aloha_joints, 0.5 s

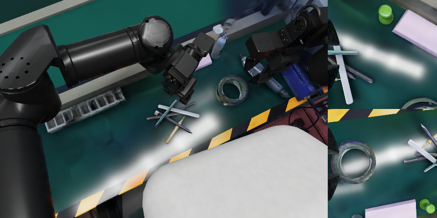R joints -43 -58 48 -118 10 36 88, 399 -222 152, -6 24 -97, 98 21 0, 29. L joints -80 18 -97 -84 148 58 66, 364 0 89, 0 -1 -100, -64 -77 1, 28. Camera 148 58 846, 23 -2 -97, -7 -100 0
[-1.405, 0.321, -1.690, -1.465, 2.576, 1.010, 1.156, 0.30, -0.742, -1.020, 0.832, -2.060, 0.178, 0.635, 1.533, 0.31]

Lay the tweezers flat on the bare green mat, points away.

[-1.409, 0.309, -1.704, -1.451, 2.565, 1.012, 1.152, 0.30, -0.742, -1.020, 0.832, -2.060, 0.178, 0.635, 1.533, 0.31]
